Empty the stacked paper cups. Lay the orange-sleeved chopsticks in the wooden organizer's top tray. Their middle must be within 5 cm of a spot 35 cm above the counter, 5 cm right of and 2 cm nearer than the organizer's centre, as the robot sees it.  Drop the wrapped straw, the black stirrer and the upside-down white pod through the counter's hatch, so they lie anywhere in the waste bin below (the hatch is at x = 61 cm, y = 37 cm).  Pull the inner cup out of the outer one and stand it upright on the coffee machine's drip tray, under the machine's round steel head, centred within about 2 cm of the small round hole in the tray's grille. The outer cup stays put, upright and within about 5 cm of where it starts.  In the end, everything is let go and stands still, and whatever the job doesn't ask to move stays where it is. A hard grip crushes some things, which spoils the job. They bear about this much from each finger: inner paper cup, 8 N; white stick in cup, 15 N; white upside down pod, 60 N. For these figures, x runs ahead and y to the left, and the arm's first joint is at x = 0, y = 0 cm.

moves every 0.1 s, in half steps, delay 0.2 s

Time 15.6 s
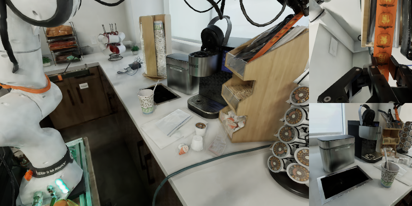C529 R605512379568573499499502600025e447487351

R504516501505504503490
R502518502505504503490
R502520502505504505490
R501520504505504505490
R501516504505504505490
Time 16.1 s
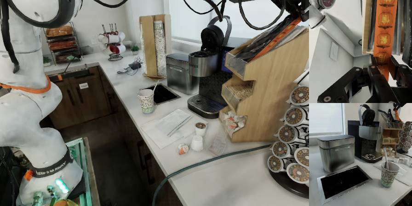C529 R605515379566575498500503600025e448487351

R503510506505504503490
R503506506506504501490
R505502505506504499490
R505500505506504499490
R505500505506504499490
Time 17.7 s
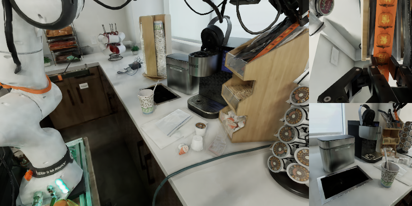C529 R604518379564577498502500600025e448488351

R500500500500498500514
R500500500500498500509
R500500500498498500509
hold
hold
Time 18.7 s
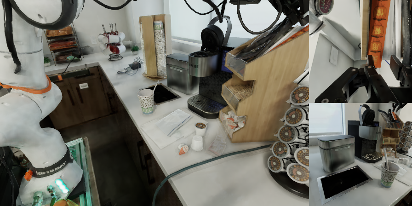C529 R605517379564577499501500600033e448488351

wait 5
R488486500
R476470499
R447460500500500502537
R419452500501500506537
R411462499501502508533
R393484497500502512524
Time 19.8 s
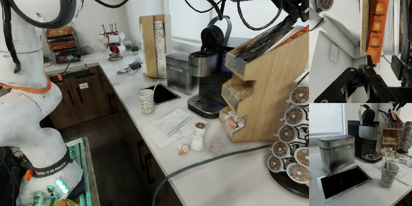C529 R604514380565576499501500600042e447487351

R382510495498502514514
R372528494499502518505
R392530491498502516500
R387530490498502516500
R381532491498502516500
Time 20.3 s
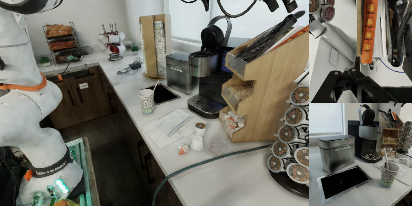C529 R591510382562579500501499600070e436480352

R372534492498502516500
R389528490498502514500
R385530488496504515500
R383534487496504515500
R375538488498502516500
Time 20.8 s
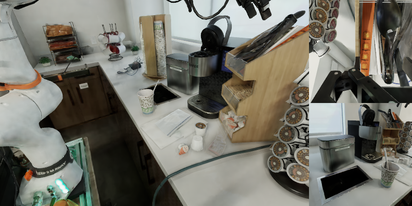C529 R576513382556583500500499600070e424475353

R393532489498502512500
R393538485498502512500
R391548485498502514500
R385558486498502516500
R403550488498502514500
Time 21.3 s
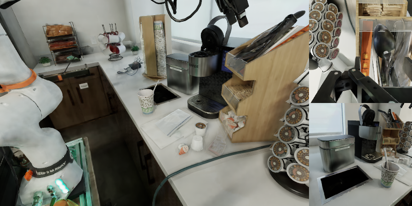C529 R561517383550587500501500600070e413473355

R407558485498500512500
R409568485498498512500
R406580481500498514500
R421566485499498510500
R429570482499498508500
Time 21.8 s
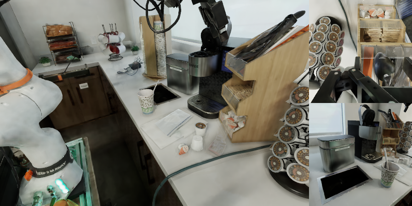C529 R549526381543590499500501600070e404472356

R437576481499498508500
R438590479501496508500
R451574483
R453576483501498504500
R453580483501498504500
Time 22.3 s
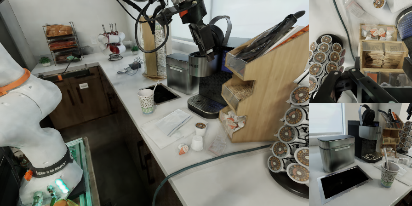C529 R540539378536593500497501600070e399472356

R451590481501496504500
R457572484
R457574482500496502500
R455578482501496504500
R452588479501496504500
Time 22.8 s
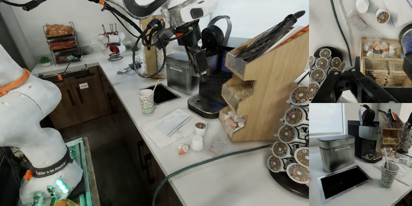C529 R535553375532595501495501600070e398472355

R459572484
R461576483501498504500
R461580483501496504500
R459592484501496506500
R468576486
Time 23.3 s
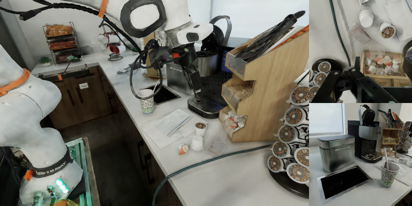C529 R530566372528596501492502600070e398472355

R476582489
R485586492502498502500
R487594494
R487582496
R493574497
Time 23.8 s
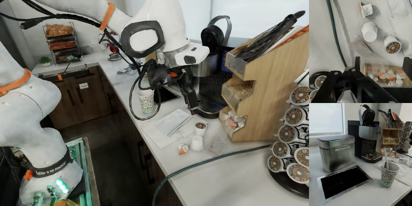C529 R526580370525597501489502599070e402472354

R498562498
R500556498
R500550498
R499542496
R497536496
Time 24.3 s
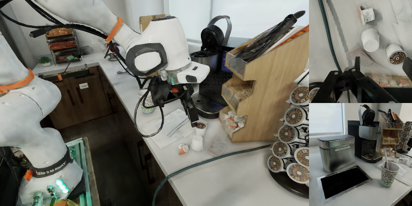C529 R527592370524597503489500599070e409472354

R497530494
R495528495
R495526495
R495526493
R495522493
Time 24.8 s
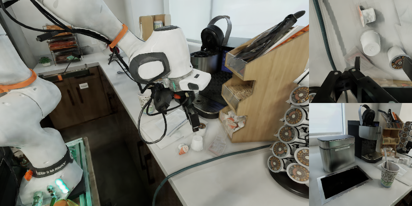C529 R528597370524597503488500599070e414473353

R493516493
R493510493
R493506491
R493504491
R493504491
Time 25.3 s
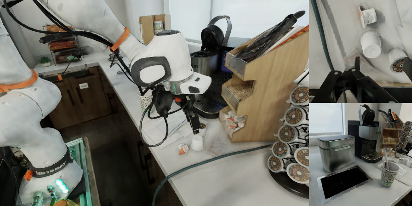C529 R529599371524597503488500599070e416473353

R491506493
R491504493
R493502495
R495498497
R498496498
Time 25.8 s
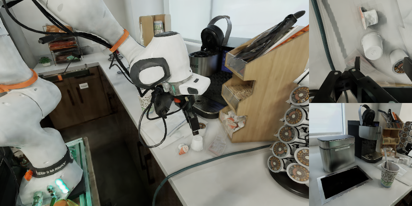C529 R528600370525597502489501599070e416473353

R498496500
R498496502
R496496503
R496496503
R498496500
hold
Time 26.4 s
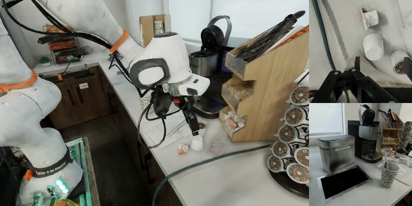C529 R528600370525597502489501599070e416473353

hold
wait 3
R504518499
R510536499
R520562499
R530584500
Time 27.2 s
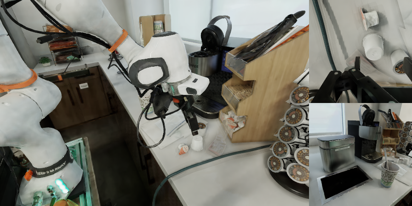C529 R528600369525597502489501599070e417473353

R535594503
R537594505
R537578505
R537560503
R531540502502500502460
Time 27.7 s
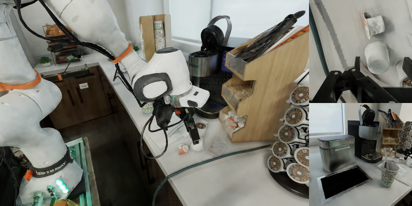C529 R529612369525597501489502599070e426476351

R527524502502500502460
R523516503500500500460
R520512501500500500460
R516512500500500500460
R516512502500500500461
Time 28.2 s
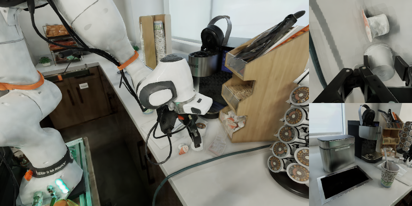C529 R531617369524597502489501599043e432478350

R514512502500500502461
R510512503500500502461
R505512503
R498512502
R492512501
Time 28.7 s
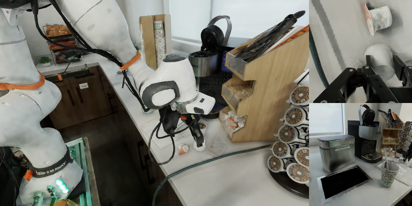C529 R534617369525597502489501599039e433479351

R490512499
R486490500
R480468499
R471432498
R461396498
R465398499
R469414498
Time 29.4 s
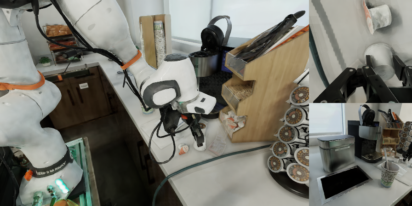C529 R534616369524597502490501600039e432478351

R471442498
R471466498
R479474497
R491478495
R499482494
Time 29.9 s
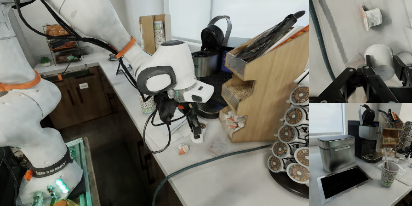C529 R530606370523597502490501599039e423475352

R503488495
R506494497
R504500501
R504502501
R504504501
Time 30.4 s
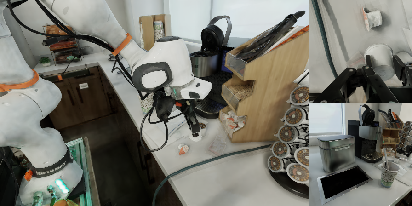C529 R529603369524597501489501599039e420474352

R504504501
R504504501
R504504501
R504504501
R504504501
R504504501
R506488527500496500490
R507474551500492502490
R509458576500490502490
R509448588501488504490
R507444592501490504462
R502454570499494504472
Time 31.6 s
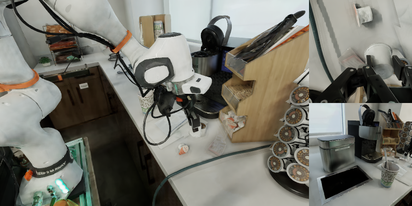C529 R530601375523597503485501599033e420474353

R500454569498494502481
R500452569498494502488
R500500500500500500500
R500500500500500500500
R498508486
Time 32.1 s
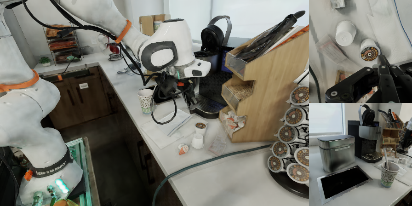C529 R531594389521598505477500597000e419474355

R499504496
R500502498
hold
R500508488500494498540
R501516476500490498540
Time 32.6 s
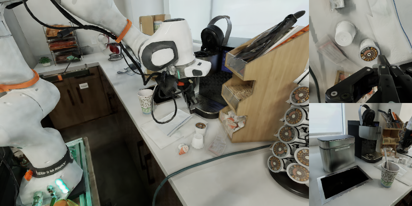C529 R531594389520598504477500597000e419474355

R502528459501482496540
R504538445501478494540
R505544437501474494540
R505548435501474494536
R505548437501472492526
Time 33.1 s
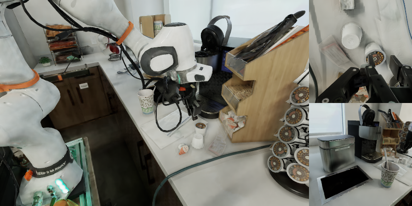C529 R531598383520598506469500595037e420474354

R507548438501472492517
R509554452501478492508
R513558466501484494500
R516564484499490494500
R518570497499494494500
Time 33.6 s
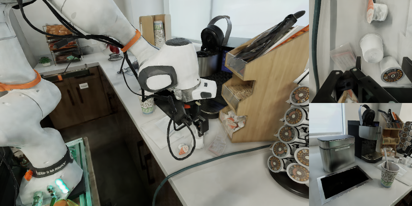C529 R531607372520597511454500589068e425476352

R519564503
R519556503
R519536503499498496460
R517516504499498496460
R517504504499498496460
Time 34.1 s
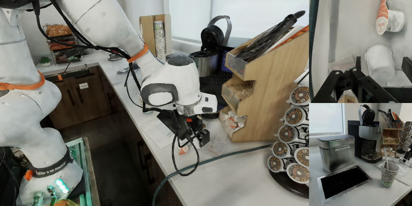C529 R532618371520597512452499588066e433479351

R514498502497498494460
R512498502497498494460
R512498502497498494460
R510500501497498496460
R506502499498498498460
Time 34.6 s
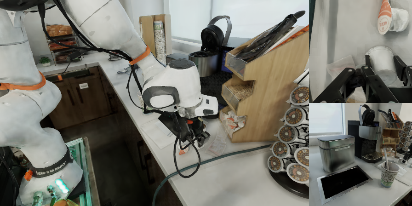C529 R533619372521597512452499588041e435480351

R504502497
R504502497
hold
hold
R496476499
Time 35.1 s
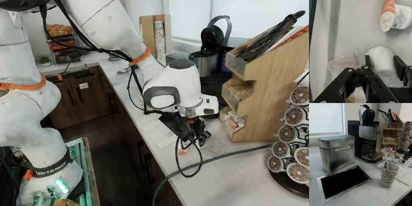C529 R534619372522597511450501587041e436480351

R489454495
R480420491
R468390486
R464404487
R464430491
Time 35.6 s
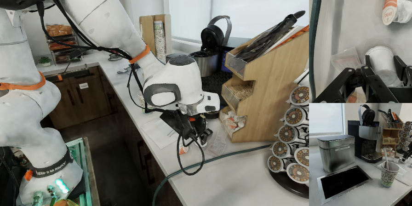C529 R535615371523597511450502587041e434479351

R465464493
R465488495503504506490
R469496496503504506490
R471496498503504506490
R477492497
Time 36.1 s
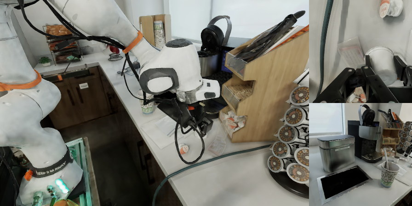C529 R534605370524597510450503587041e425476352

R484490498
R492490499
R496494501
hold
hold
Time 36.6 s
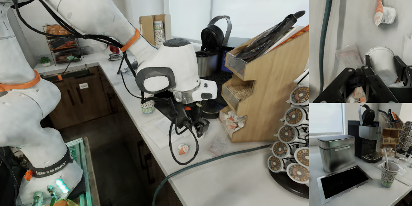C529 R531605370522597511452501588041e423475352

R502504502
R504504501
R504504501
R504504501
R504504501
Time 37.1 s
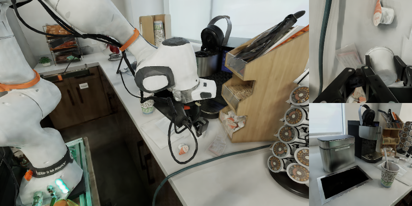C529 R530604370522597511452501587041e422475352

R504504501
R504504501
R506488525500502500490
R505474550500506502490
R507450588499512504490
R506428614497518507490
R504422615495518505490
R503424603494518503490
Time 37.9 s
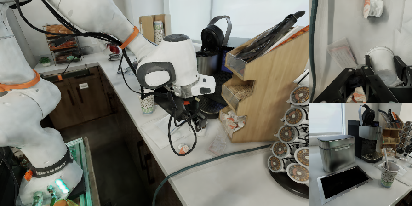C529 R531602377521597512453500588041e422475353

R500432585494518503490
R500452555494514503490
R498458553494514503490
R494462559492512503490
R492460572492514503490
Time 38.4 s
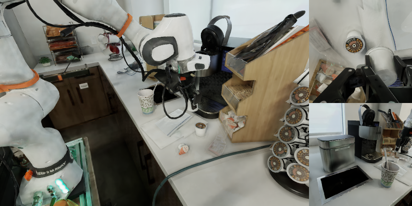C529 R531590397519598510459498591041e419474356

R495466561492512501490
R491470564494510501490
R489474566494510503490
R485474577492510503490
R491480562492510501490
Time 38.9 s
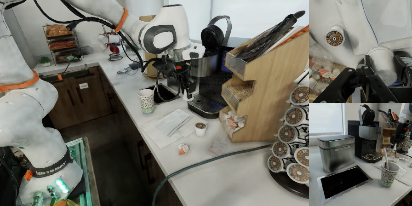C529 R528585410517598509463498593041e418474358

R489486566494508501490
R486490569494508501490
R481492578494508503490
R487494565494508501490
R483496567494508501490
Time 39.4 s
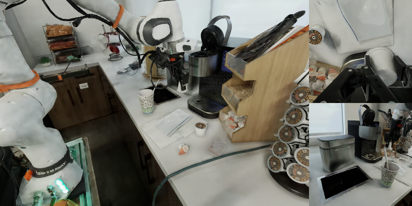C529 R523581423516598508465498594041e418474360

R482498569492506501490
R477498578492506501490
R483498563494506501490
R483500567494506501490
R481500567494506501490
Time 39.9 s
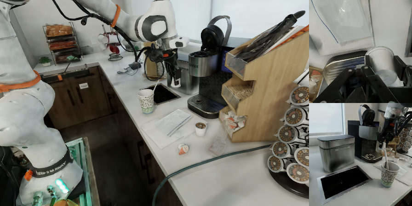C529 R517580437514599507466498594041e420475362

R477502578494506499490
R483502565494506499490
R481502567494506499490
R482500569494506499490
R477500580494506499490
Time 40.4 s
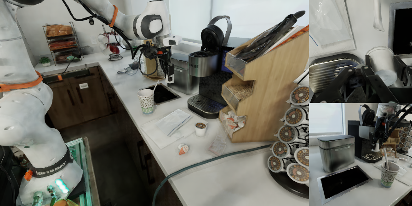C529 R511580450512599506466498594041e423477365

R485500565494506499490
R484508569494506499490
R486514573494506499490
R481520581494506499490
R490518568494506499490
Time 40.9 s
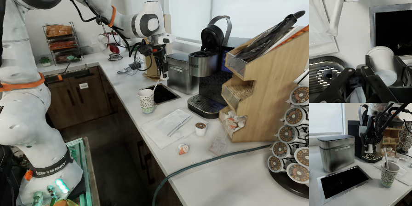C529 R504580463511599506466498594041e427479369

R493532566494506499490
R499546565493508497490
R500558571495508497490
R502550558495506497490
R508560555495506495490
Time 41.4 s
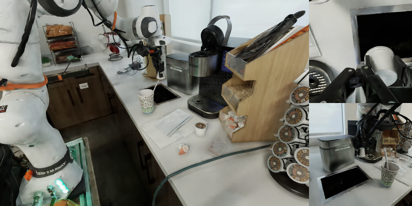C529 R499585475509599505466498594041e432483375

R514568555497506494490
R516576556497506492490
R517568550499506492490
R517562548499506492490
R516554544499506492490
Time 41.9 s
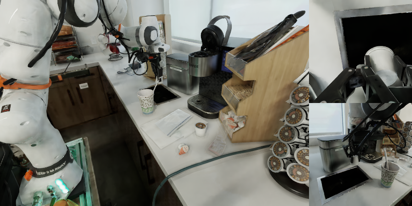C529 R497596484507600503466499594041e439489381

R516546540499506490490
R516540538499506490490
R515536532499506490490
R516530528499506490490
R518528526501506490490
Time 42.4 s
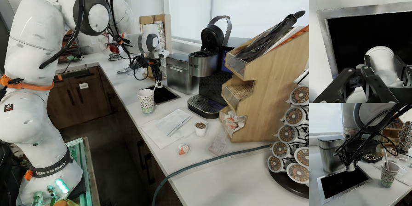C529 R496604489506600503466499594041e443495386

R518526524501506490490
R517524522499506490490
R515524522499504490490
R517520520499504490490
R516516516499504490490
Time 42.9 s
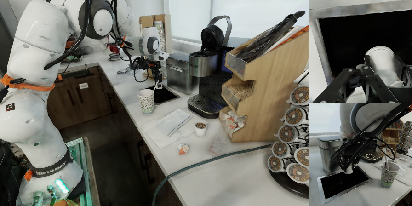C529 R495608492506600503467499594041e444497388

R518514512498506488490
R518510510498506488490
R518510510498506488490
R518510510499506490490
R513508508499504492490
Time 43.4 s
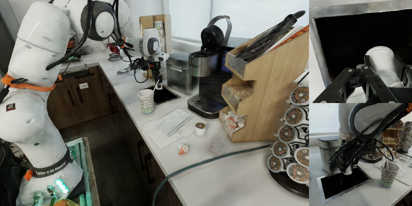C529 R496609493507600503467499594041e445498390

R509506507
R505504503
hold
hold
hold
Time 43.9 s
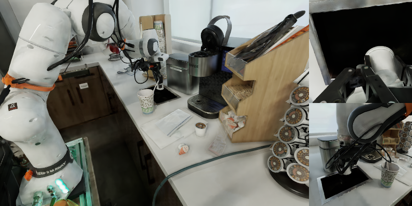C529 R497610495511599502469501595041e444499391

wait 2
R500498498500500500517
R500498498500500500517
R500498498500500500517
R500498498500500500510
hold
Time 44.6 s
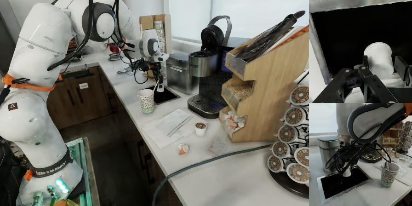C529 R498610495511599502469501595052e444500391

hold
hold
hold
hold
hold
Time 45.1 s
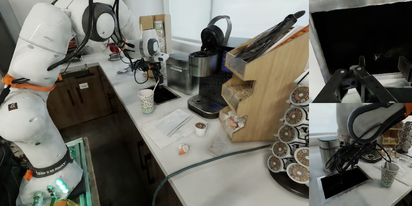C529 R498610495511599502469501595058e444500391

hold
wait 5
R499478482506494501500
R499458468514486502500
R498426442523476505500
R492402416531468506500
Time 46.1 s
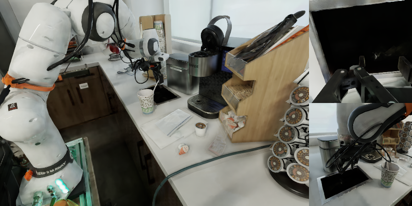C529 R499609495512599504468500595058e444498390

R489386398533464505500
R486382389535462503500
R481384385535462501500
R480386390535462501500
R483396393534462499500
